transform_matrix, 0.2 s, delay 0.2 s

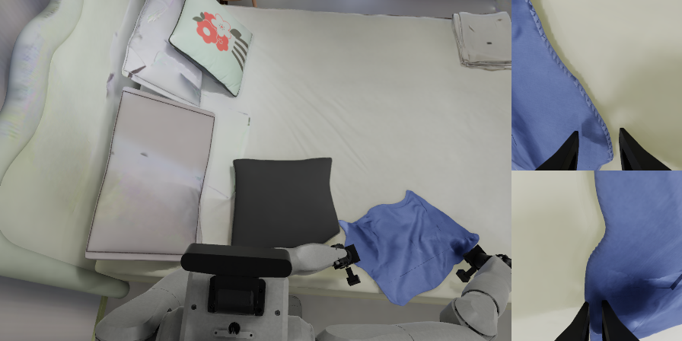R 377 -868 17, 36 2 -93, 66 70 27, 10. L 332 -392 20, 16 -41 -90, -33 84 -44, 33. Camera 53 -29 1434, 41 3 -91, 8 -100 1
right matrix: -0.658 0.663 0.357 0.377 0.716 0.698 0.023 -0.868 -0.234 0.271 -0.934 0.017; gripper: 0.010
left matrix: -0.931 -0.326 0.164 0.332 -0.364 0.835 -0.412 -0.392 -0.003 -0.443 -0.896 0.020; gripper: 0.033

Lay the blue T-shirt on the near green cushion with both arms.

right matrix: -0.661 0.661 0.354 0.376 0.714 0.700 0.026 -0.867 -0.230 0.270 -0.935 0.016; gripper: 0.000
left matrix: -0.930 -0.327 0.165 0.335 -0.366 0.834 -0.413 -0.390 -0.002 -0.444 -0.896 0.013; gripper: 0.000
